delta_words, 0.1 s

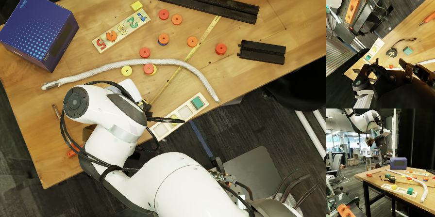R -88 1109 247, 28 95 13, -93 24 29, 71. Camera 1277, 0 97 23, 100 0 0

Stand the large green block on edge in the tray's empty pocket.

R left 36 down 21 away 13 tipaway 3 cw 6 tipright 2 open 1
